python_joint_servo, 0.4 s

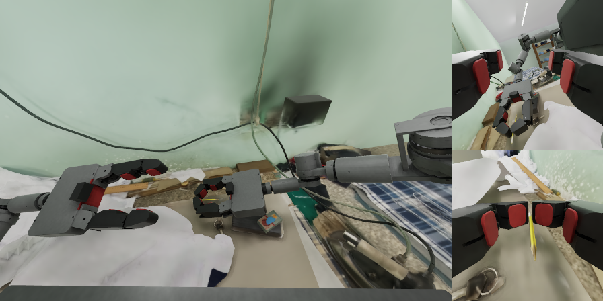R joints 2 87 -38 -62 38 -34 56, 530 138 65, 7 95 -32, 100 -6 5, 1. L joints -49 33 115 -109 -32 -97 4, 386 180 297, -2 -98 18, -91 -5 -41, 106. Torso joints 501. Base. Camera 131 -1 597, 82 1 -58, 1 -100 0
right.servo_j([0.034, 1.516, -0.672, -1.087, 0.665, -0.585, 0.970])
right.gripper.move(0.001)
left.servo_j([-0.854, 0.572, 2.014, -1.906, -0.550, -1.690, 0.067])
left.gripper.move(0.106)
torso.move(0.501)
base.move(0.000, 0.000, 0.000)

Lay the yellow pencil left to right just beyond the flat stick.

right.servo_j([0.343, 1.341, -0.947, -1.455, 0.843, -0.680, 0.867])
right.gripper.move(0.000)
